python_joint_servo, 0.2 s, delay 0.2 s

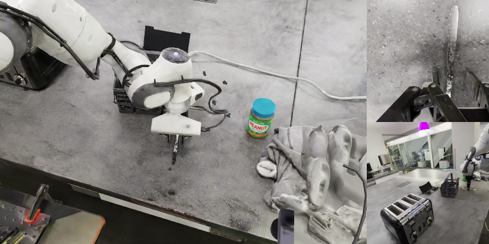R joints -29 42 -11 -104 13 145 -59, 500 -400 15, 0 2 -100, -19 98 2, 42. Camera -114 -601 853, 63 18 -76, 28 -96 0
arm.servo_j([-0.500, 0.739, -0.191, -1.814, 0.221, 2.536, -1.034])
arm.gripper.move(0.042)

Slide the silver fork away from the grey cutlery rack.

arm.servo_j([-0.500, 0.747, -0.190, -1.808, 0.222, 2.547, -1.034])
